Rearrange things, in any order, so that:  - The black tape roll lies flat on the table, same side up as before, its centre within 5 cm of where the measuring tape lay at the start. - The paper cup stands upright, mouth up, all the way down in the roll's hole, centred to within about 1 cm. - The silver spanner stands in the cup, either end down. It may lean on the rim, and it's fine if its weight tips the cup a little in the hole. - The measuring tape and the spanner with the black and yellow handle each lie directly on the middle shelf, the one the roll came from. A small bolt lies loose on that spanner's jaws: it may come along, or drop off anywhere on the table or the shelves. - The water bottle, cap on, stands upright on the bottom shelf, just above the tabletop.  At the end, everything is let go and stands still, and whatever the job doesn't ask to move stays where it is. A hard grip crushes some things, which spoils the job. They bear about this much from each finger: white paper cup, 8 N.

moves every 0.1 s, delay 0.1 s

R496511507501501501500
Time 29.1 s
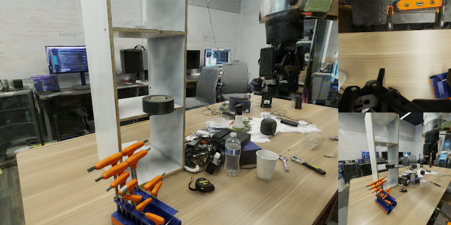C516 R571528368510599490420502440088e627461274

R493523514501501503500
R489534520502502504500
R488541523502502504500
R487543524502503505500
R486542524502503505500
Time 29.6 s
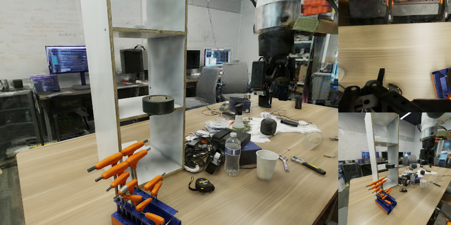C516 R568536373508599493419502441088e626460277

R486541524502504506500
R486541524502504506500
R486541524502504506500
R487541524502504506500
R487541524502504506500
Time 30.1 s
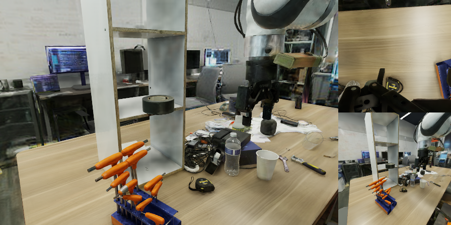C516 R563551382502600496418500443088e621457284

R487541524502504506500
R487541524503504506500
R487541524503504506500
R487541524504504505500
R488542524504504505500
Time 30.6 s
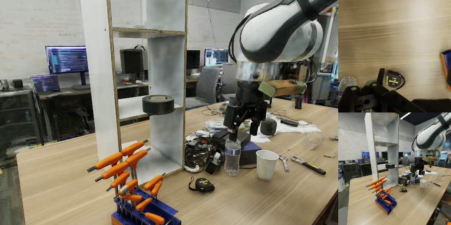C516 R558566391496600500416497446088e615455294

R487542524504504505500
R487542524504504504500
R487542524504504504500
R487542524504504504500
R487542524505504504500
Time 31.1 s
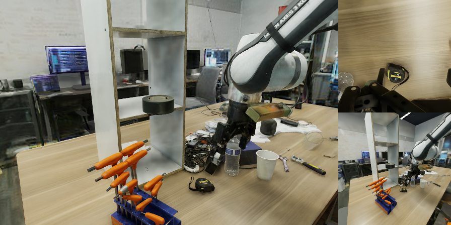C516 R553581399492599506414496449088e607455306

R486542524506504504500
R486542525507504504500
R486542525508504504500
R485542527510505504500
R485541528512506505500
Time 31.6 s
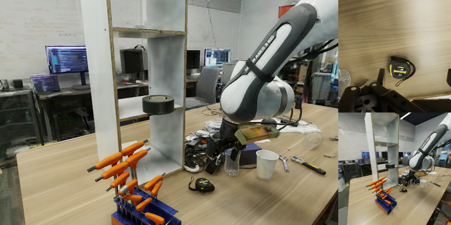C516 R549596408488598516411496454088e597458320

R485538528516508506500
R485535528519510506500
R487532525520510506500
R489529521518509505500
R493525518515508503500
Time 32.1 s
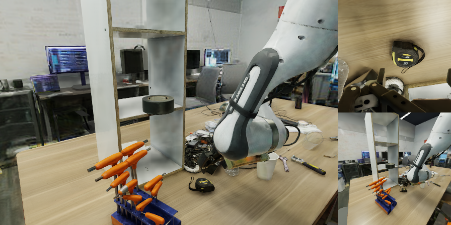C516 R543608418483591538408498462088e585466334

R497521516511507502500
R497516516508505501500
R497511516505504501500
R498509515504503501500
R498507514503503501500
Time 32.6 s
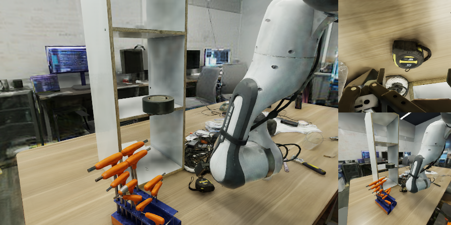C516 R542616421483586549406500467088e576474342

R498507512503502501500
R498508512503502501500
R499507511503502500500
R499505509
R499503507
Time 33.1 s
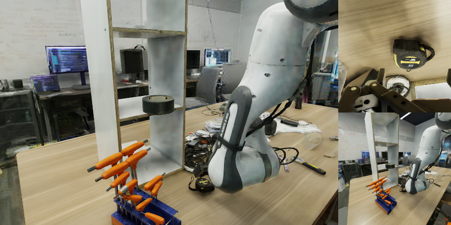C516 R541619423483585551405500468088e573477344

R499501506
R499499505
R499499505
R500499504
R500500503
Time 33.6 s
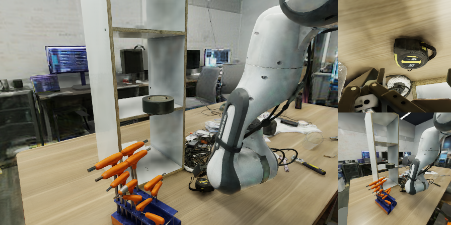C516 R541619425483584552405500469088e572478345

hold
hold
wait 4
R498509503
R496518507501500501500
R495527512
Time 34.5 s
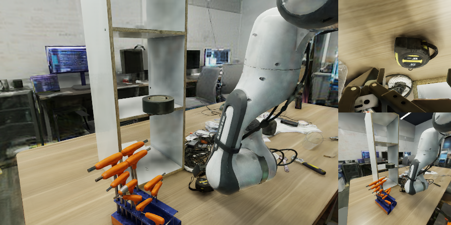C516 R541620426484584552405501470088e571480346

R493534515
R493535516
R493533516
R493527514
R494521512
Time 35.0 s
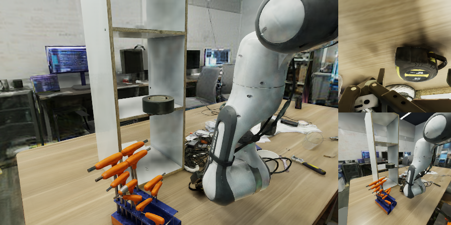C516 R540630430485583554404502471088e566488351

R494513508
R494507504e501508508
R495503502500499502460e502504505
R497501501500499502460
R499501500500499501460
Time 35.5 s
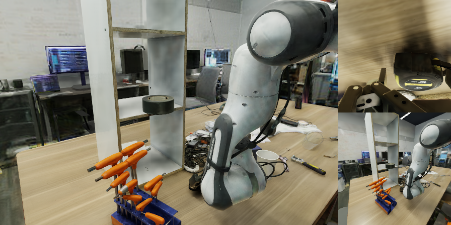C516 R539634432485583554404501471080e565493354

R499501500499499501460
R500502500499499501460
R500502500499499501460
R500502499499500501460
R500502499499500501460
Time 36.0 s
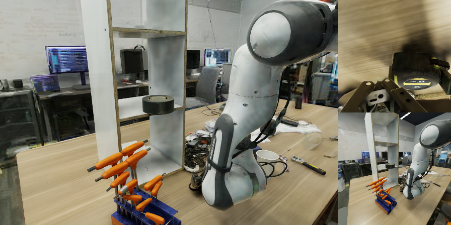C516 R538634432484582554405501470064e565493354

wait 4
R500497499
R500493499
R500485499
R500477499
R500477499
R501480497
R503486494
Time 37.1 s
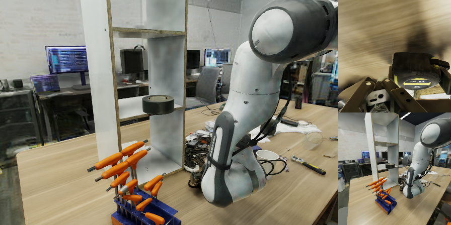C516 R537630434483581555405500470064e566491353

R505491492
R505492493
R503494495
R502496498
hold
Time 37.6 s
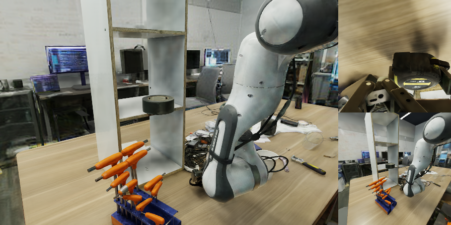C516 R538628432483583554404500471064e568488352

hold
R499502501
R498502501
R498502501
R498502501
R498502501
R498502501
R498502501
R498502501
R499502502
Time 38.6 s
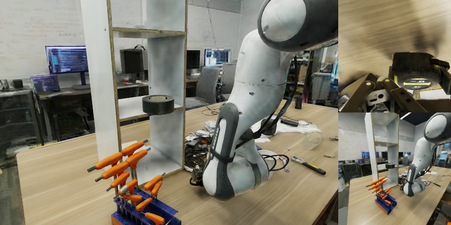C516 R539627432483583553405500470064e568487351

R499502502
R499502502
R499501503
R499501503
R499500503
hold
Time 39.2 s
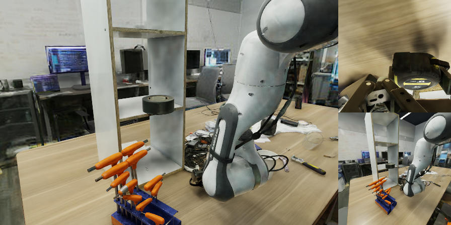C516 R538628432483583553405500470064e568488352

hold
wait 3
R497486498499499500490
R492472496498498500490
R481453492495494500490
R471437486491491500490
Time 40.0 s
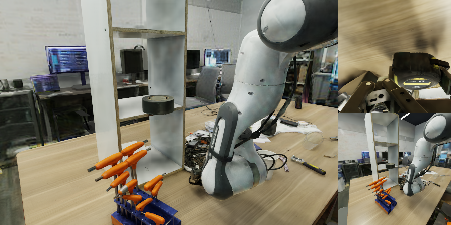C516 R537626433483583553405500469064e569486350

R463426480488488500490
R460421475487486500490
R462420473489486500490
R466422473491486500490
R470425476493486500490
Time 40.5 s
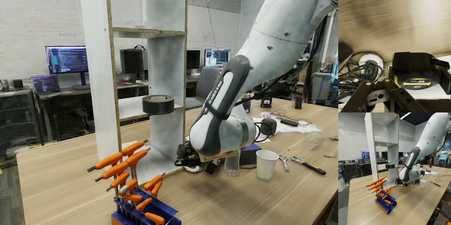C516 R522602429475588541410494457064e579470338

R472428478495486501490
R473428480497487502490
R473429481498488504490
R474430481499489505490
R474431482500489505490
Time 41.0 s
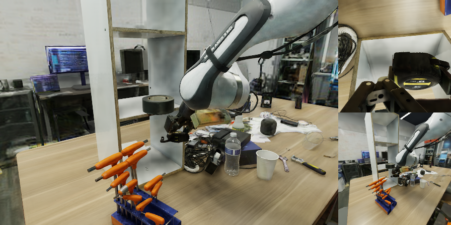C516 R507572424464587533419488443064e590461324

R475433484500489506490
R475435485501490506490
R472437489501490507490
R469439492501490508490
R464445499502489509490
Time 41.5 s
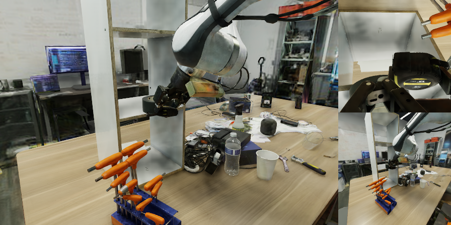C516 R498550421454583531427484434064e595457316

R460449505502489510490
R458462513502490510490
R457473519502490510490
R467488516501493507490
R467499522501494506490
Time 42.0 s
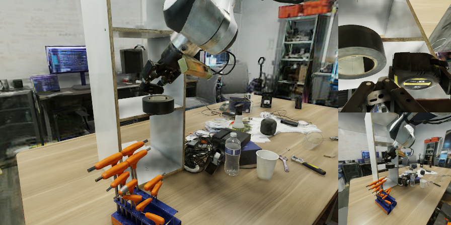C516 R486532424440574529437478425064e594458317

R465504525501494506490
R461507530502494507490
R459508535503493507490
R459512538504493504490
R460515540505492502490
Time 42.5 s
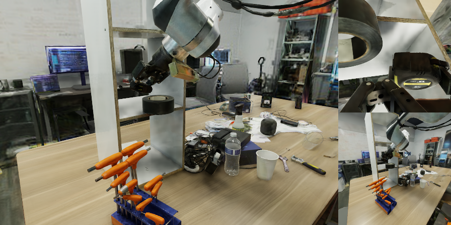C516 R475533433433569527444476420064e587462326

R464518536505492498490
R468521532505491495490
R474524526505490490490
R478526521505490487490
R482528517505491484490
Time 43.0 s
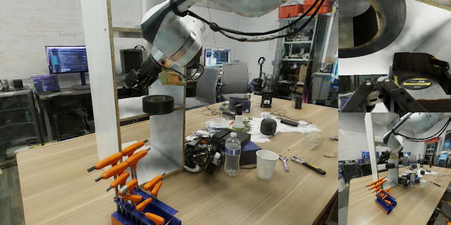C516 R465540444433570525452485414064e579471338

R485527514504493484490
R487522510503495487490
R489519507502497490490
R492517506501498492490
R495516504501499493490
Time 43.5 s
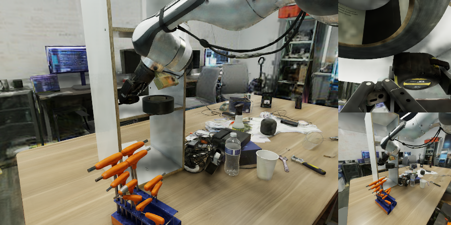C516 R461548448442578524459497409064e573477343

R496513503500499494490
R497512501500500495490
R497512500499501496490
R498513499499501497490
R498513499499501497490
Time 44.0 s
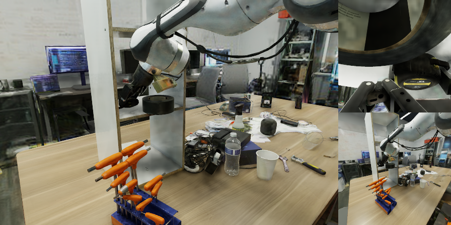C516 R461552449444579524460499408064e571479345

R498512499500501497490
R498509499
R498506499
R498504499
R497503499
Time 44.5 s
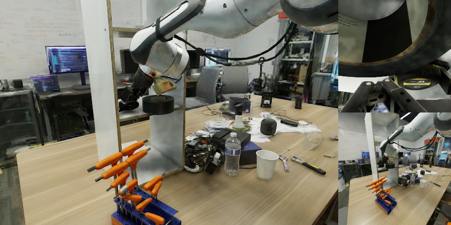C516 R461554449445580523460499408064e570480345

R498503499
R498503500
R498502500
R499502502
R500501502
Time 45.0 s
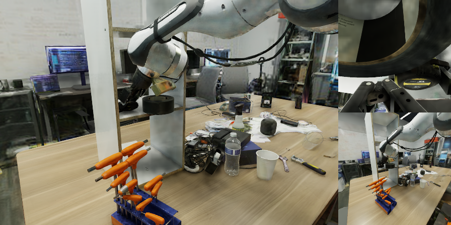C516 R460555449446581524460500409064e569480345

R500501502
hold
hold
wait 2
R501501500500500500516
R501501500500500500516
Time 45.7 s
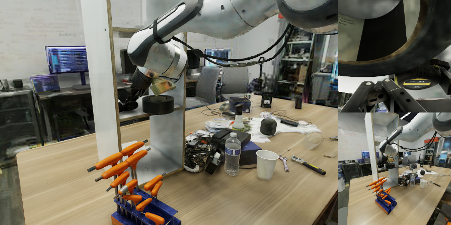C516 R460555449446581524459500409064e569480345

R501501500500500500516
R500501500500500500510
hold
hold
hold
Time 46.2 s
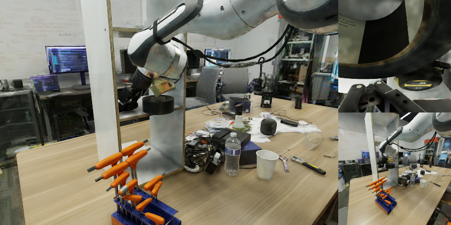C516 R460555449446581525459500409080e569480345

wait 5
R505492497
R509485495
R515477492
R521471489
R525473485499500500500
R528478480498500501500
R530486475498501502500
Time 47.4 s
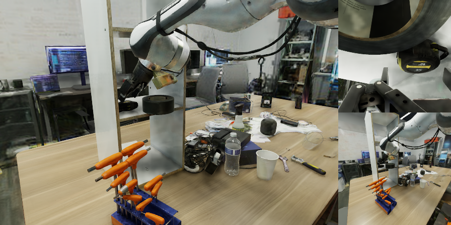C516 R462547450445579527458502409080e572477343

R529491471499502504500
R530489467499502506480
R532487464500503506480
R540478461499505503483
R546469460498506500493
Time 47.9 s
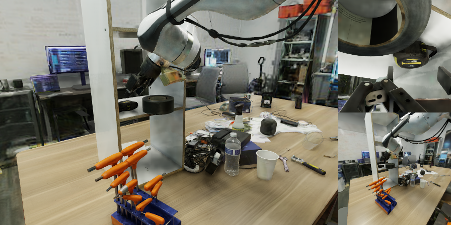C516 R469542445442576530454500411063e578470336

R550466463495508495500
R553466468493509491500
R551480475490510486500
R546492482488511485500
R535508489489511485500
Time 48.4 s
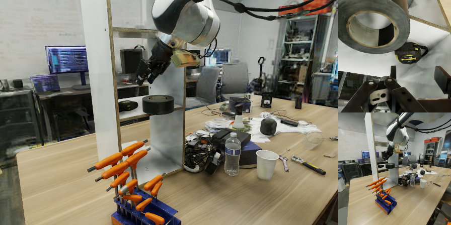C516 R483530438451581531445500416059e587462326

R524517495490509487500
R514516498492506490500
R506516500494504494500
R501515502496503496500
R500514502497502497500
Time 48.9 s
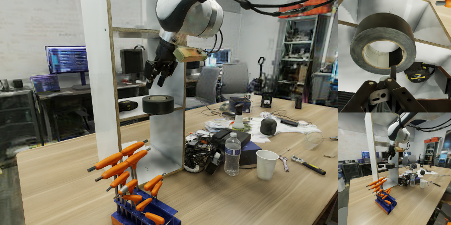C516 R490533437465589528438500422059e587462326

R500513501497501497500
R500511501497501497500
R500510502497501497500
R500510501497501498500
R500508500498501498500
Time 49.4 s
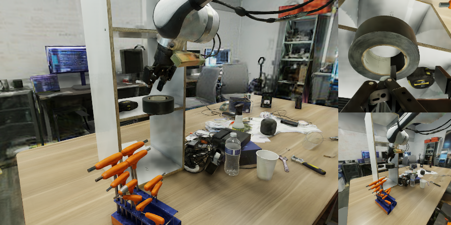C516 R489538438467590528437500422059e586463328

R501505499
R502502498
R502501498
R502501498
R502501498
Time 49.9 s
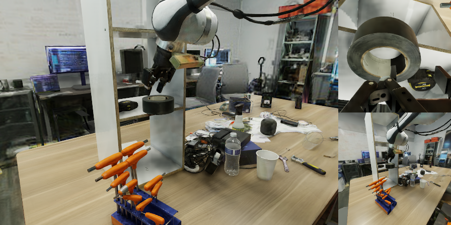C516 R489539439467590528436501423059e585464329

R502501498
hold
hold
hold
hold
